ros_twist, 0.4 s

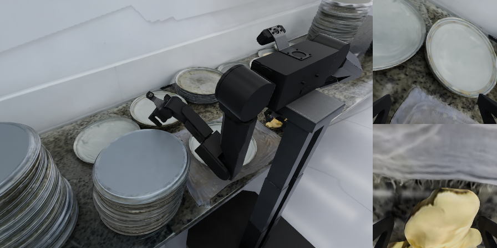R 176 -369 14, 0 1 -100, 100 4 0, 98. L 438 235 219, 76 1 -65, 31 -89 35, 99. Camera -329 640 892, 61 -45 -66, -59 -80 0

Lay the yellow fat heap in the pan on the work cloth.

right_twist: {linear: {x: 0.001, y: 0.004, z: -0.006}, angular: {x: 0.00, y: 0.00, z: 0.00}}
right_gripper: {position: 0.090}
left_twist: {linear: {x: 0.000, y: 0.000, z: 0.000}, angular: {x: 0.00, y: 0.00, z: 0.00}}
left_gripper: {position: 0.099}
